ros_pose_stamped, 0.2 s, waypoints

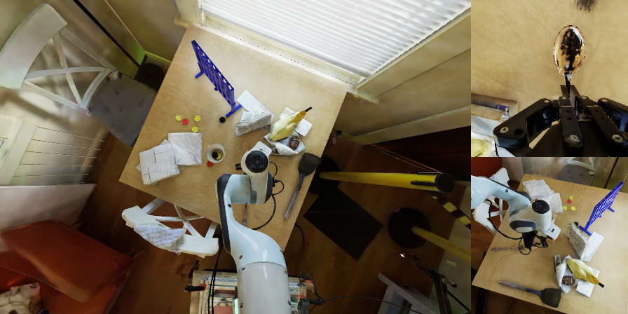R 640 60 60, -1 -1 -100, -23 97 0, 8. Camera 618 122 962, 6 1 -100, 7 -100 0
pose: {position: {x: 0.6401, y: 0.0604, z: 0.0600}, orientation: {x: 0.117, y: -0.993, z: 0.002, w: 0.005}}
gripper: {position: 0.0076}

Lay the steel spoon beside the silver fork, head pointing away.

pose: {position: {x: 0.6192, y: 0.0540, z: 0.0924}, orientation: {x: 0.225, y: -0.974, z: 0.000, w: 0.001}}
gripper: {position: 0.0002}
